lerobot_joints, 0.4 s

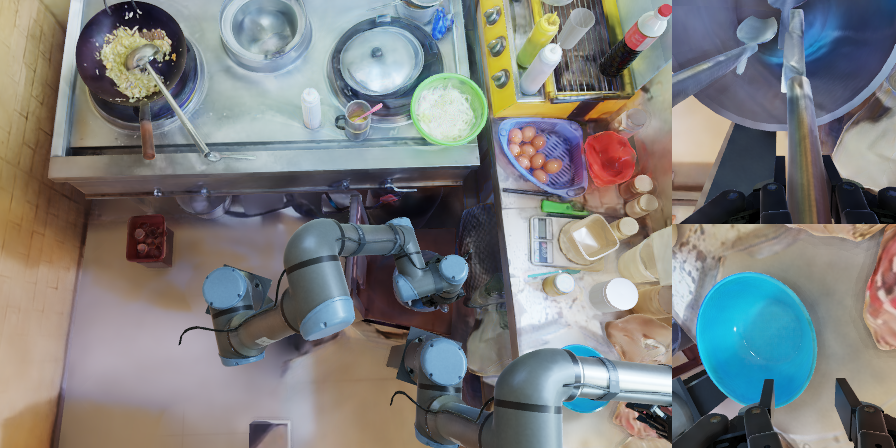R joints -168 -100 -92 -94 104 -53, 34 -789 990, 16 32 -93, -42 -83 -36, 44. L joints -146 -125 -104 -41 78 -88, 179 -298 722, -17 -12 -98, 52 -85 1, 25. Camera -72 -35 2303, 24 8 -97, 31 -95 0
{"right_j1.pos": -167.5, "right_j2.pos": -100.1, "right_j3.pos": -92.1, "right_j4.pos": -94.5, "right_j5.pos": 103.5, "right_j6.pos": -53.4, "right_grip.pos": 50, "left_j1.pos": -146.1, "left_j2.pos": -125.0, "left_j3.pos": -104.4, "left_j4.pos": -40.6, "left_j5.pos": 78.2, "left_j6.pos": -88.0, "left_grip.pos": 28}

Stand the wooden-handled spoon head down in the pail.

{"right_j1.pos": -167.5, "right_j2.pos": -100.1, "right_j3.pos": -92.1, "right_j4.pos": -94.5, "right_j5.pos": 103.5, "right_j6.pos": -53.4, "right_grip.pos": 50, "left_j1.pos": -146.1, "left_j2.pos": -125.5, "left_j3.pos": -104.4, "left_j4.pos": -40.2, "left_j5.pos": 78.2, "left_j6.pos": -88.0, "left_grip.pos": 0}
